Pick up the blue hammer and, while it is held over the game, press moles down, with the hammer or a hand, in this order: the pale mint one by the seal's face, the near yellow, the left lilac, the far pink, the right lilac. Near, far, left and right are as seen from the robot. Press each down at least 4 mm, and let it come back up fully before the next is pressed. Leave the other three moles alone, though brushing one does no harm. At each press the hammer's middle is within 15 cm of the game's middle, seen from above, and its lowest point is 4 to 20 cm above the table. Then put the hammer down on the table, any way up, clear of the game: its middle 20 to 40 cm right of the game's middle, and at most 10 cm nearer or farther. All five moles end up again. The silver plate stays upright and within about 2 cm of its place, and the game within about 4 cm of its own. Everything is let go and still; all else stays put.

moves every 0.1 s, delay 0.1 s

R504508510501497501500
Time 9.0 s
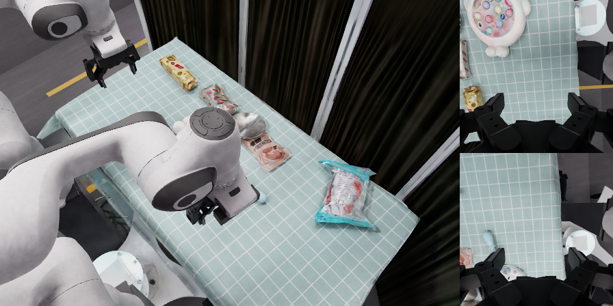C558 R493694331500600500420500440085e400608263 L421693432500600502418501443085e324610362

R508517520502495502500
R514531537503493504500
R519538546503492504500
R520541551504491505500
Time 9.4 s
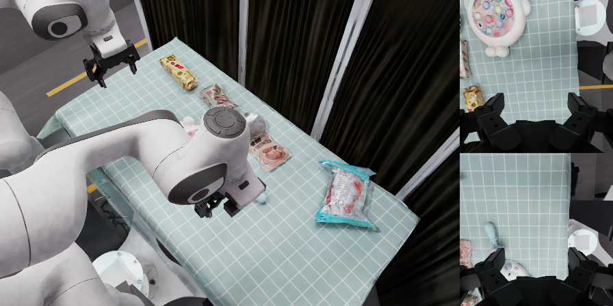C558 R497703341497600503425500434085e409604269 L421693432500600502418501443085e324610362

R519541549504491505500
R518541547505490505500
R517542547505490505500
R515544546504490505500
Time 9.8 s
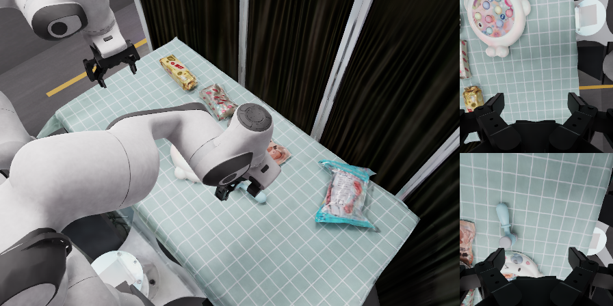C558 R504720361489599508436499423085e432602287 L421693432500600502418501443085e324610362

R515545545504490505500
R511542537504492504500
R507539530504493504500
R502527516503494503500
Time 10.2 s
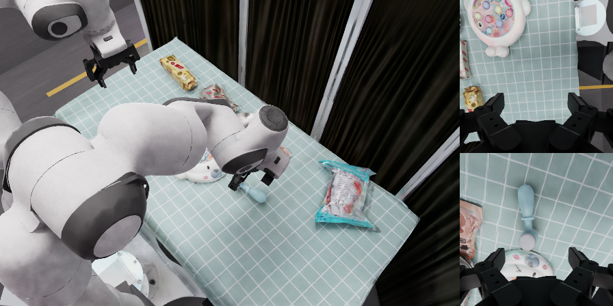C558 R509741379481597511448500415085e450608306 L421693432500600502418501443085e324610362

R500517509502496502500
R500506502
hold
hold
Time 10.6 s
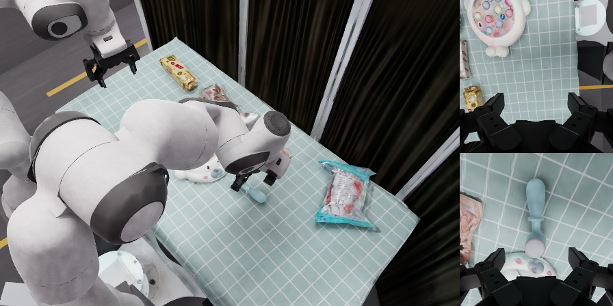C558 R509745381479597512451500413085e454611311 L421693432500600502418501443085e324610362

hold
hold
R498508502500500500470
R496515503500500500470
R494525504500500500473
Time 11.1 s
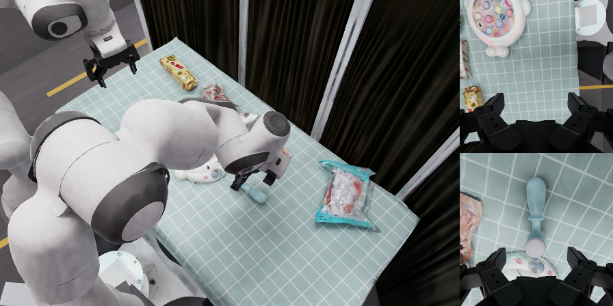C558 R508746381479597512451500413078e455612312 L421693432500600502418501443085e324610362

R494528505500501500483
R495523504500501500492
R496518504
R498510502
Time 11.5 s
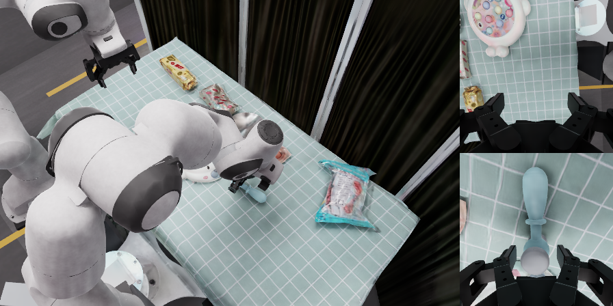C558 R506757383479597512450500413055e458615316 L421693432500600502418501443085e324610362

R499508502
R500504501500500500460
R500502501500500500460
R500500501500500500460
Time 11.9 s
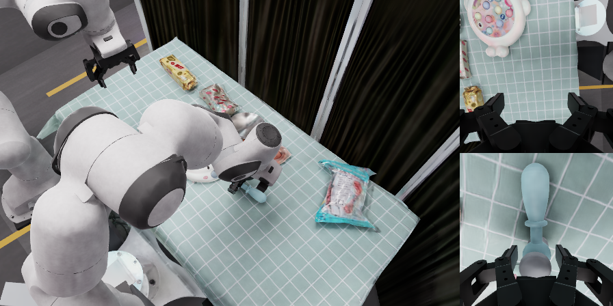C558 R505759383479597512450500413048e459616318 L421693432500600502418501443085e324610362

R500500501500500500460
R500500500500500500466
R500500500500500500466
R500500500500499500466
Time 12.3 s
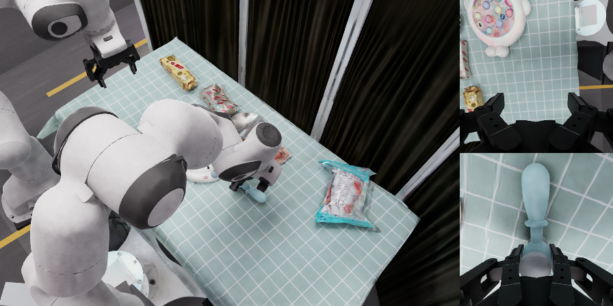C558 R505759383479597512450500413034e459616318 L421693432500600502418501443085e324610362

hold
R500492500499500497490
R500484500497500495490
R499468499494500490490
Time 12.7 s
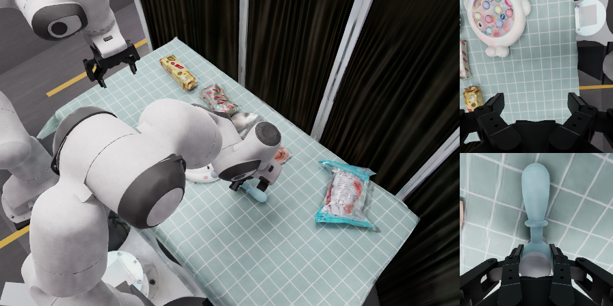C558 R506758383481597512450500413034e458615317 L421693432500600502418501443085e324610362

R499460497492500488490
R500467496492500488490
R501479496493500490490
R503495497496500494490
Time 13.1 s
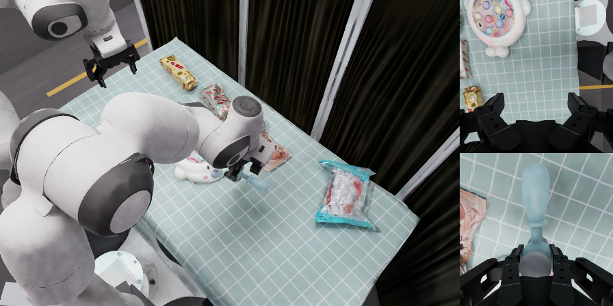C558 R505743383498600501450500413034e448609312 L421693432500600502418501443085e324610362

R501499499
hold
hold
hold
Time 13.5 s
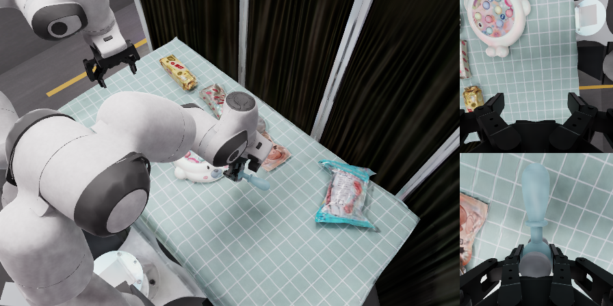C558 R506743383499600500450500413034e447609311 L421693432500600502418501443085e324610362

hold
R495492502
R491484506
R477472515
R468467521
R460471527
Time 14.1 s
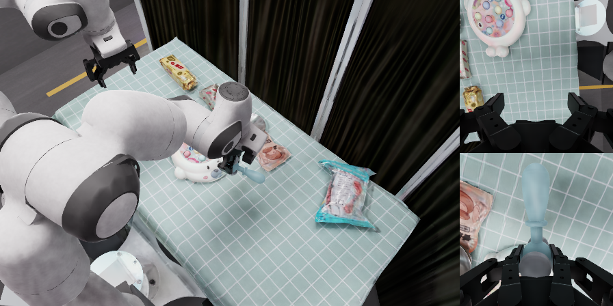C558 R497734389499600501451500413034e443607308 L421693432500600502418501443085e324610362

R459478529
R462489527
R465494526
R477498517
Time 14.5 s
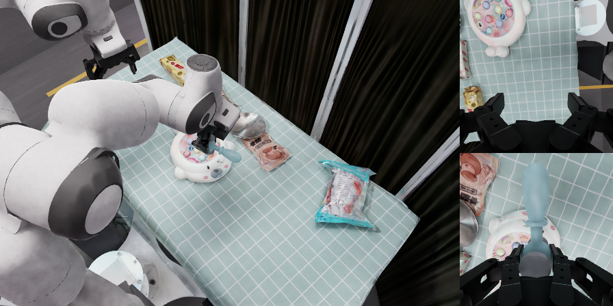C558 R480727400499600501451500413034e438605307 L421693432500600502418501443085e324610362

R486500512
R496501504
hold
hold
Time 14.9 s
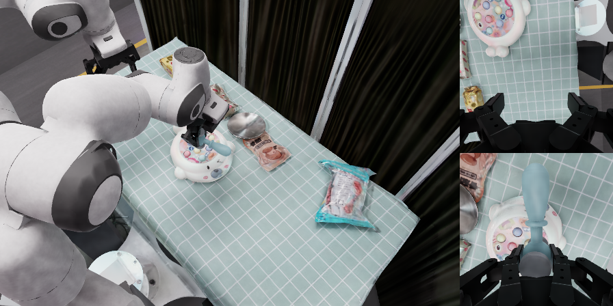C558 R477727403499600501451500413034e438606308 L421693432500600502418501443085e324610362

hold
hold
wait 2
R502510501
R502520501
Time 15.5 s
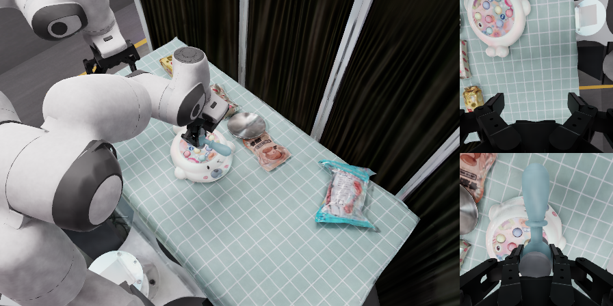C558 R477728403499600500450500413034e438606310 L421693432500600502418501443085e324610362

R502529501
R501530501
R501526501
R501524501
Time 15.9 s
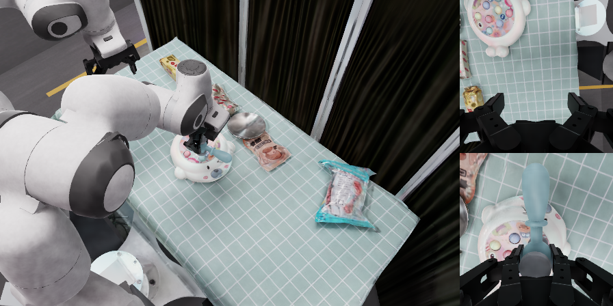C558 R477738403499600500450499413034e441609315 L421693432500600502418501443085e324610362

R501519500
R500515500
R500510500
R500508500
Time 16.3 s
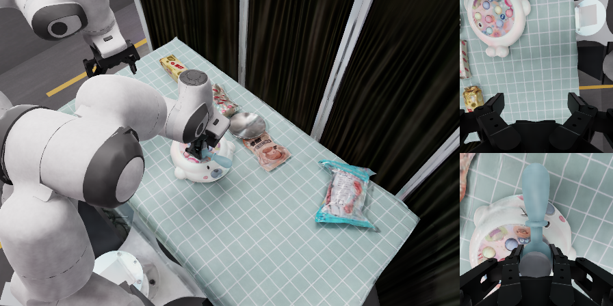C558 R478746403499600500450500413034e443611319 L421693432500600502418501443085e324610362

R500497500
R500487500
R495482507
R490485514
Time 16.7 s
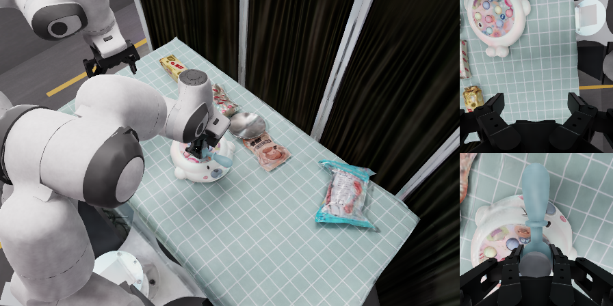C558 R477743404500600500450500413034e442611319 L421693432500600502418501443085e324610362

R486497519
R488506519
R494513510
R499514504
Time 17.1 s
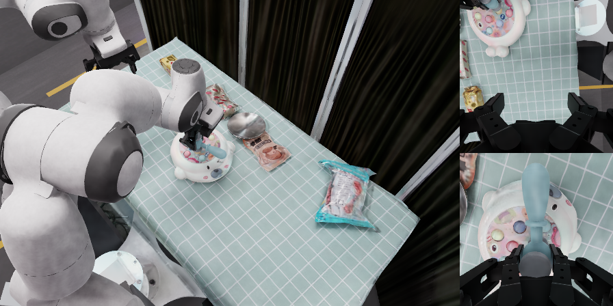C558 R473743411499600500451500413034e442612321 L421693432500600502418501443085e324610362

R501511499
R501508500
R500497500
R500487500
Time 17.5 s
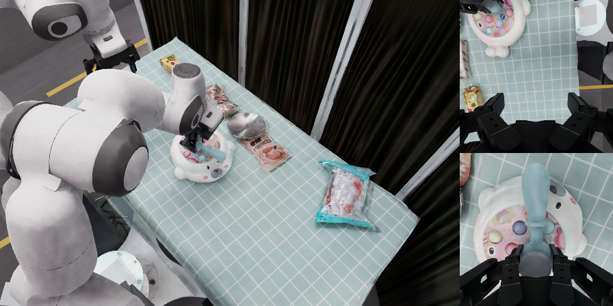C558 R473747411499600500450500413034e442613323 L421693432500600502418501443085e324610362

R494480507
R487481515
R482494520
R484505520
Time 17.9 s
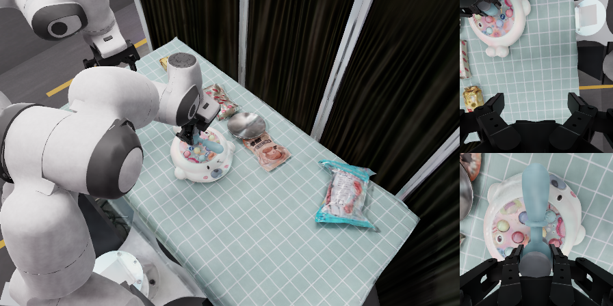C558 R470741415500600500451500413034e441613322 L421693432500600502418501443085e324610362

R493515510
R499518504
R501513499
R500508500
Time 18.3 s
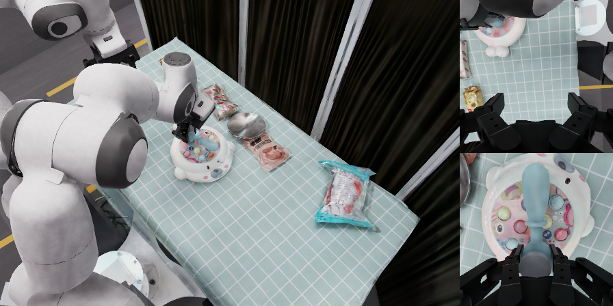C558 R467747419499600500450500413034e442615326 L421693432500600502418501443085e324610362

R500494500
R500484500
R509480502
R519484504
